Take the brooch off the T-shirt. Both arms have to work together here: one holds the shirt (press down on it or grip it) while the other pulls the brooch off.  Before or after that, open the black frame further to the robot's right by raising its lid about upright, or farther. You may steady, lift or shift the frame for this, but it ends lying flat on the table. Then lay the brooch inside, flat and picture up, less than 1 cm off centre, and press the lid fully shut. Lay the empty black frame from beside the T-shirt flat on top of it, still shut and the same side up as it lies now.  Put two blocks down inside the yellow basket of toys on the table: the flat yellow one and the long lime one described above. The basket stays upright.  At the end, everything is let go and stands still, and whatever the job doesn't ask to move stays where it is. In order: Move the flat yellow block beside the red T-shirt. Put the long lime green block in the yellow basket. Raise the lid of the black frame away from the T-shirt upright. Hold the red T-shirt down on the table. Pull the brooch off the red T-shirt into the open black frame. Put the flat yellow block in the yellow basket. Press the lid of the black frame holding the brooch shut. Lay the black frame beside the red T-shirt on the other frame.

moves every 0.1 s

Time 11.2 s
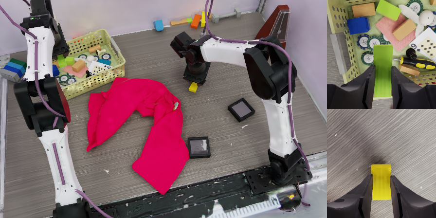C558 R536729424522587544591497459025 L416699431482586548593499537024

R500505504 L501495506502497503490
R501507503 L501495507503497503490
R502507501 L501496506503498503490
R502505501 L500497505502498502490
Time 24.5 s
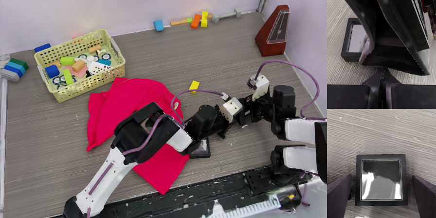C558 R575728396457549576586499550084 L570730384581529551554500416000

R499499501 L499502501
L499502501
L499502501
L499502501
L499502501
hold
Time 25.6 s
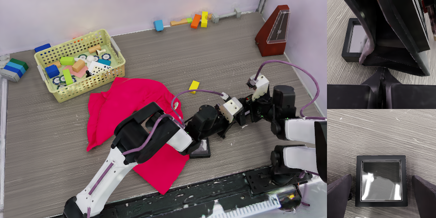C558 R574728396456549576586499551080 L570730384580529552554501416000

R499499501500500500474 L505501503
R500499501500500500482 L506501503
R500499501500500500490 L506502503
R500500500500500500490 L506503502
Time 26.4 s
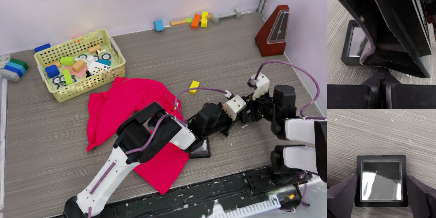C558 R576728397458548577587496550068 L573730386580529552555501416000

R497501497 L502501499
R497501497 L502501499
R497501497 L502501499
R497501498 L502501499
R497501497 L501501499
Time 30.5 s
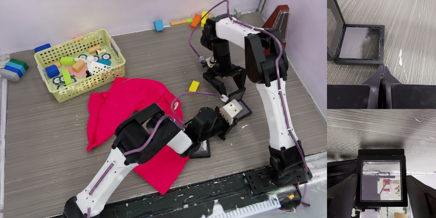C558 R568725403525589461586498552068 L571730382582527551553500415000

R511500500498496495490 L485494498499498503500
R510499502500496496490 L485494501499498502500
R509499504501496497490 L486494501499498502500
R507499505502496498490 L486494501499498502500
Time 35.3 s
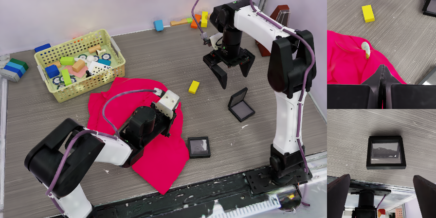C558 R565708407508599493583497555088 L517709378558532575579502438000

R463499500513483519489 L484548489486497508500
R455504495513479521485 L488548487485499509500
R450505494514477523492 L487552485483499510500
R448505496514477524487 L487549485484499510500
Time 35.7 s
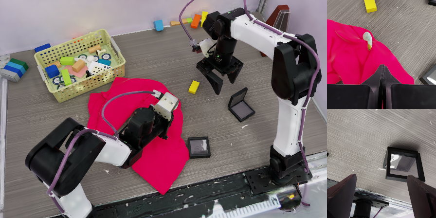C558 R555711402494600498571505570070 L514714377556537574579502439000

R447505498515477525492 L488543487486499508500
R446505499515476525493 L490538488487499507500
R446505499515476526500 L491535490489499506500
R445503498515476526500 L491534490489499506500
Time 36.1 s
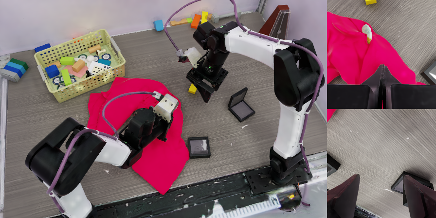C558 R543716397478598501554511584062 L514716376555541573579502439000

R444502498515476527500 L492533491490499505500
R456496503513482522500 L492530491490499505500
R457495503512483522500 L493526492491499505500
R460493504512485521500 L492525491492499505500
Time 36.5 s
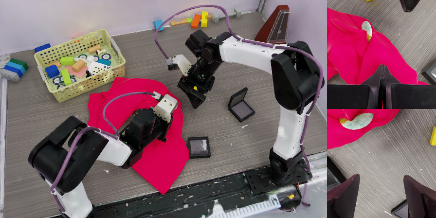C558 R533719394464593501537513592062 L514718376554541573580501440000

R462496500511485520500 L493524491492499506500
R469493501510488517500 L493522491493500506500
R469490502510488517500 L493521491493500505500
R472489503509490516500 L493521490493500505500
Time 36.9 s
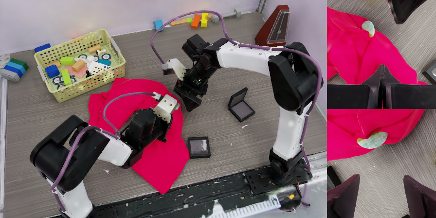C558 R528721393458591500528513595062 L514719376554542573580500440000

R474490502509490516500 L493520490493500505500
R475491500508491515500 L494518491494500505500
R476490501508491514500 L494516491494500505500
R477489502508492514500 L495514492495501504500
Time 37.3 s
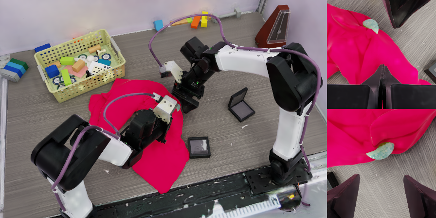C558 R524722392452588499521512597062 L513720376553544573581500441000

R477489502508492514500 L496512493495501504500
R479490501507492513500 L498509494496501503500
R481490501507493512500 L499508495497501502500
R484489502506495511500 L499507495497501502500
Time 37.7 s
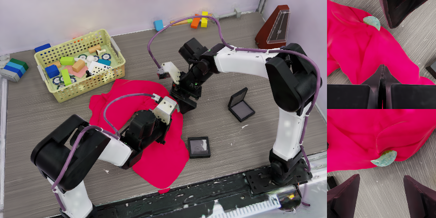C558 R522722391449586499517511598062 L512721375552545572581501441000

R486489503506496510500 L499507495497501502500
R488489503505496509500 L499507495497501502500
R488489503505496509500 L499507495497501502500
R488489503505496509500 L499507495497501502500
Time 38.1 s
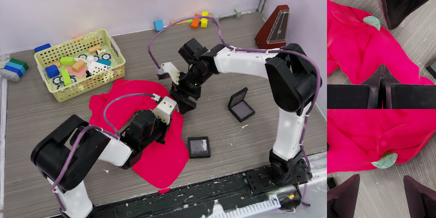C558 R521722391447585499515511598062 L512721375552545572581501441000

R489489503505497508500 L499507495497501502500
R491490504505498507500 L499507495497501502500
R492491504504499505500 L499507495497501502500
R495495503502500503500 L499507495497501502500
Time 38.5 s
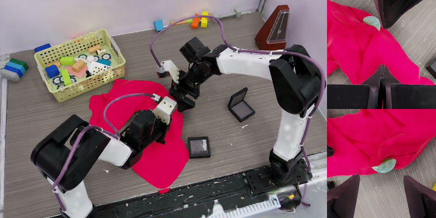C558 R519720392442581501512508599062 L512721375552545572581501441000

R498500502 L499507495497501502500
R501502500 L499507495497501502500
R501503500 L499507495497501502500
R502503500 L499507495497501502500
R502503500 L499507495497501502500
R502503500 L499507495497501502500
R502503500 L499507495497501502500
R502503499 L499507495497501502500
R501502499 L499507495497501502500
R501503499 L499507495497501502500
R501512499 L499507495497501502500
R501519499500502498500 L499507495497501502500
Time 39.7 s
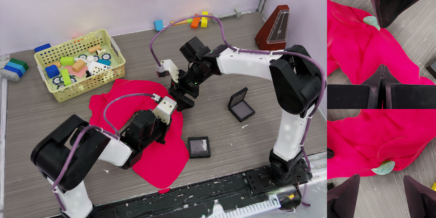C558 R518720392441581501512507599062 L512721375552546572581501441000

R500525499 L499507495497501502500
R497524501 L499507495497501502500
R494521503 L499507495497501502500
R493517504502503499500 L499507495497501502500
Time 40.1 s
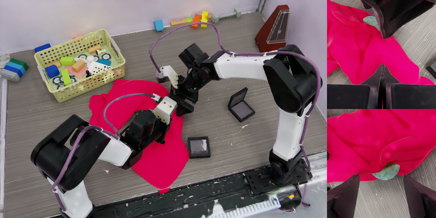C558 R518726391442581500512508599062 L512721375552546572581501441000

R493514505502503499500 L499507495497501502500
R493511505502503499500 L499507495497501502500
R492510505501503499500 L499507495497501502500
R491508505501503499500 L499507495497501502500
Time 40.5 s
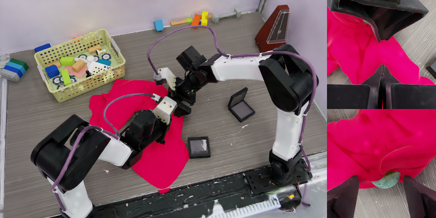C558 R516728391441581501512508599062 L512721375552546572581501441000

R492506506501503499500 L499507495497501502500
R494504507502503499500 L499507495497501502500
R495501508502503499500 L499507495497501502500
R495500509503503500500 L499507495497501502500
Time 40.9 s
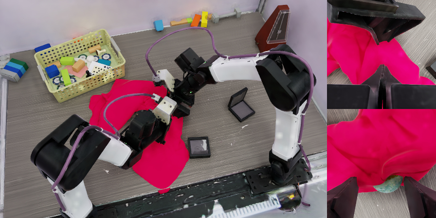C558 R515729390442581500513509599062 L512721375552546572581501441000

R496500508502502499500 L499507495497501502500
R496500508502502500500 L499507495497501502500
R496499507 L499507495497501502500
R497499505 L499507495497501502500
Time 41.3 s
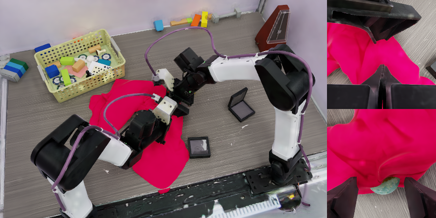C558 R515729391442581502514508599062 L512721375552546572581501441000

R497499504 L499507495497501502500
R498499502 L499507495497501502500
R499499501 L499507495497501502500
L499507495497501502500
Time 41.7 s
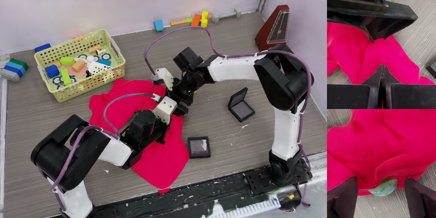C558 R514729392442582503515507599062 L512721375552546572581501441000

L499507495497501502500
L499507495497501502500
R499499500501500500470 L499506495497501502500
R500499500501500500470 L499507495497501502500
R500499500500500500479 L499507495497501502500
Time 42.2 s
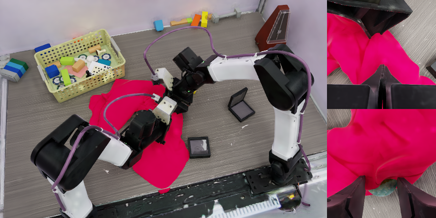C558 R514729392442582503515507599043 L512721375552546572581501441000

R501499500500500500490 L500506495498501502500
R501499499500500500490 L500506495498501502500
R501500500500500500490 L500506495498501502500
R504495499 L500506495498501502500
R507491499 L500506495497501502500
R512484498 L500506495497501502500
R515478496 L500506495498501502500
R521466495 L500506495498501502500
R525456495 L500506495498501502500
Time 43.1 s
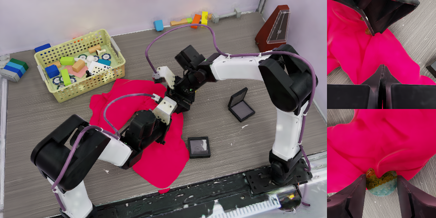C558 R517725392443582504516507599043 L512722375552546572581501441000

R522463495 L503492501503501498500
R514476495 L507481505507501495500
R508490494498497499490 L509473508511501492500
R506496494497497499490 L509474508510501492500
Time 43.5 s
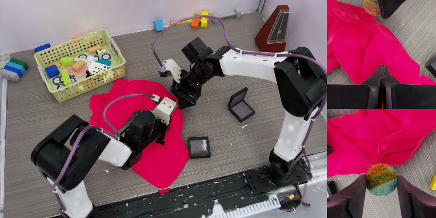C558 R520719392442582505517505598043 L512722375552546572581501441000

R504496495498497500490 L511467511513501491500
R503495497 L513462513514501490500
R502495498 L514458515516501488500
R501495499 L515454516517501488500
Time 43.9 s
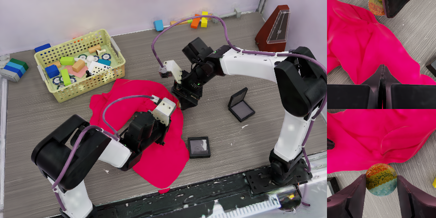C558 R521719391443582503515507599043 L512722375553544573581501441000

R500495500 L516452517517501487500
R499496500 L516449518518501487500
R499497500 L517447519519501486500
R499497500 L518444520520501485500
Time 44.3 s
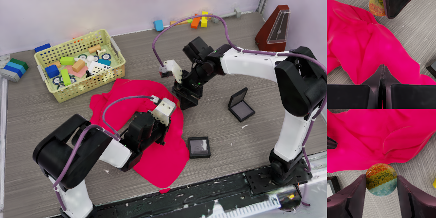C558 R521718391443582502514508599043 L512722375553543573581501441000

R499498501 L518442520520501485500
L517442519520501485500
L517442518519501486500
L517442518519501486500
L517443518519501486500
L517443518519501486500
L517442518519501486500
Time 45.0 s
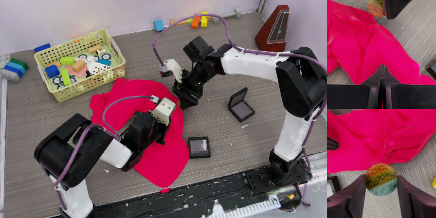C558 R521717391442582502514507599043 L512721376553542574581501441000

L516443518519501486500
L515445518518501486500
L514448517517501487500
L513453515516501489500
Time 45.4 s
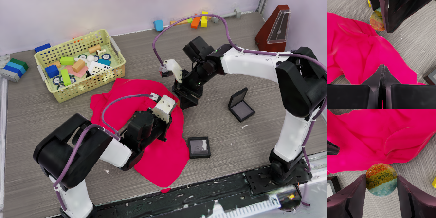C558 R521717391442582502514507599043 L513717377555536576581500441000

L511461511513501491500
L507474507509501493500
L503485504506501496500
L502493502503501498500
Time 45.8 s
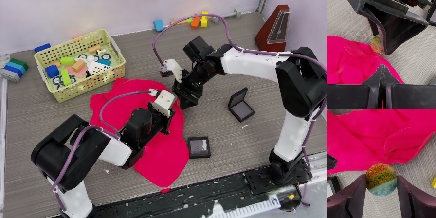C558 R521717391442582502514507599043 L516708380558524578581500441000

L501498501
L500501499
L499503499
L499504499
L499504499
L499503499
L499503500
L499503500
L499503499
L499503499
R513502491501506501490 L499503499
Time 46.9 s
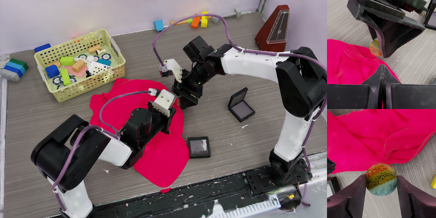C558 R521717391442581503514507599043 L516707380558522578580500440000

R525503483503511502490 L499503499
R532504477503514502490 L499503499
R536500477504517502490 L499503499
R534500482506519504490 L499503499
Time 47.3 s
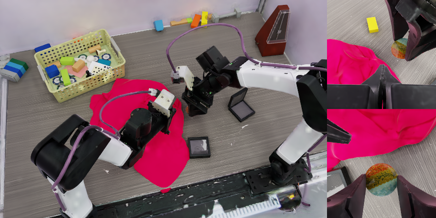C558 R529717383440579511524505597043 L516707380558522578580500440000

R534506483504519502490 L500503499
R539509484504520502490 L500502499
R541507489504522502490 L500502500
R537509492503520501490
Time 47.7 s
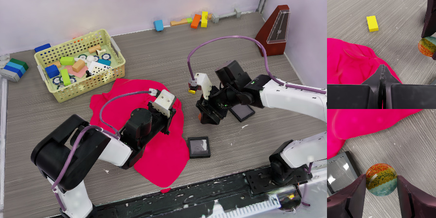C558 R538717378440576523537502593043 L516707380558523578580500440000

R539508497503521501490 L511501510495497503520
R540510502503521502490 L522501520490496505520
R538514502502519500490 L523500523489495505517
R541513507502519500490 L526506525486494507521
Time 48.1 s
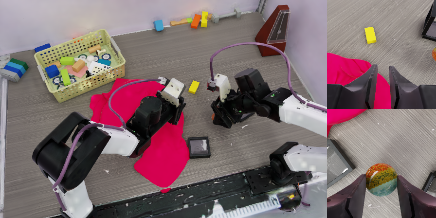C558 R549717377442572538554499584043 L522702385558524578580500440020

R541511512503519501490 L523523522481492510520
R539514511501517500490 L519529518480492511515
R539514513501516500490 L516528520481492511521
R535512516501514501490 L512528520481492511520
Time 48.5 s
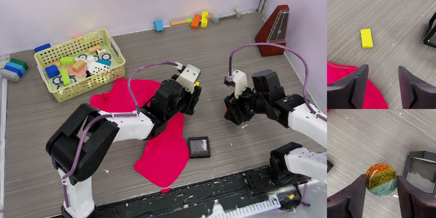C558 R562717383450568553571497570043 L531704394551540576583499444052

R535514517501513501490 L511526522482492510514
R534515519503513502490 L510528527481491511500
R532515521504513502490 L507531530479491512500
R523513517504510502490 L503529525482491510500
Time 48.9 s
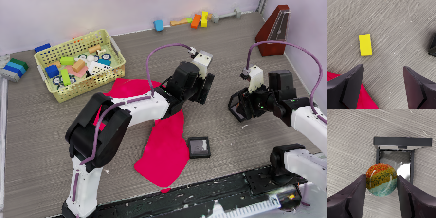C558 R573719390460566564584498555043 L538706404545553572586498448059

R514517513502505501490 L497532525481491511500
R504519509 L489535525481491511500
R502521507 L488533529482491511500
R502518504 L487528520486492508500
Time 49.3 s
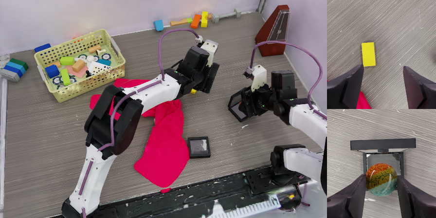C558 R575722394462565565586499552043 L540709413538563567588498452059

R500515503 L487528512487493508500
R499514502 L489525508488494507500
R499516500 L493520513490495506500
R499517498 L492520514491494505500
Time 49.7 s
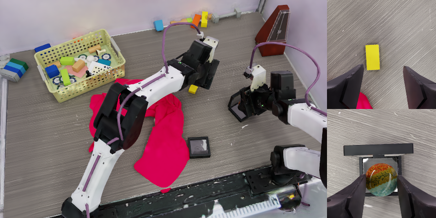C558 R576724396461564566586498552043 L540713418532571562589499455059

R498515498 L489521510491494505500
R498514497 L490520508492495505500
R498514497 L491519507492495504500
R499515496 L492518508493495504500
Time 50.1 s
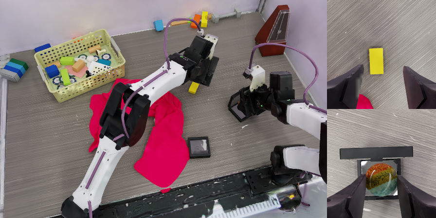C558 R575725397461563567586498552043 L540715421529575560590500457059

R499515495 L492517508493495504500
R500514495 L491517505494496503500
R500512494 L490517502495496503500
R500512494 L490516500496496503500
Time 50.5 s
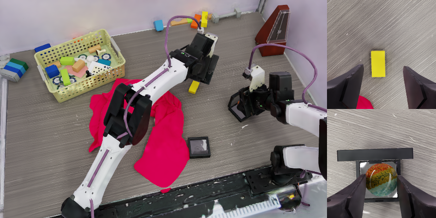C558 R575726398461563567586498552043 L539716423527577558591500458059

R500512493 L492514501497496502500
R500512493 L493513501497496502500
R500511493 L493513502497497501500
R500505497 L493512502498497501500
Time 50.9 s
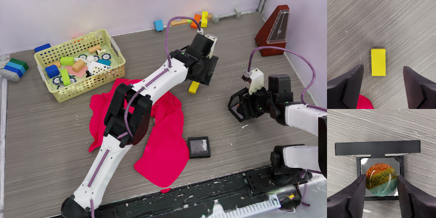C558 R575729396461565566585498552043 L539718422526578557591500459059

R499501499 L494508502499497501500
L497503502
hold
hold
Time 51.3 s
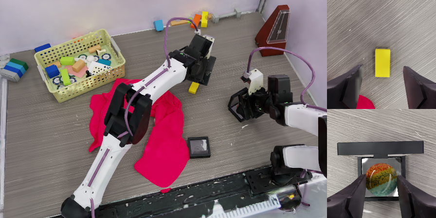C558 R575729396461565566585498553043 L537719423524579557592500461059

hold
hold
R501501500500500500514
R501500500500500500512
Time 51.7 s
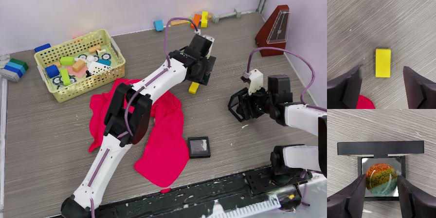C558 R575729396461565566585498553049 L537719423524579557592500462059

R501500500500500500510
hold
hold
hold
R500485499 L500507500
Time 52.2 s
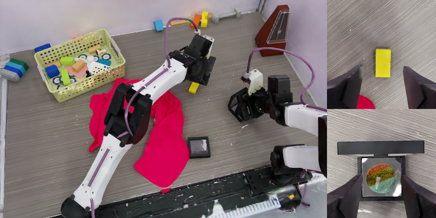C558 R575729396461565565585498553054 L537719423524579557592500462059

R500470498499500500500 L500514501
R500455498499499499500 L499521501
R500460502 L500520501
R500462500497499499500 L500522501
